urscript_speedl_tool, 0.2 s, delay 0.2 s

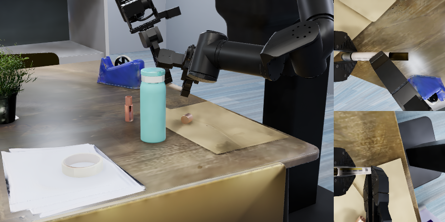R -1 359 1502, 35 93 -7, 23 -15 -96, 15. L 60 396 1502, -12 66 74, 23 -71 67, 18. Camera 462, 0 30 95, 100 0 0

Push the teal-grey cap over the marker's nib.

speedl(in_tool([-0.032, 0.000, -0.032, 0.00, 0.01, 0.00]), a=5) # right
rq_move(255) # right
speedl(in_tool([-0.040, 0.003, 0.011, 0.00, 0.00, 0.00]), a=5) # left
rq_move(255) # left
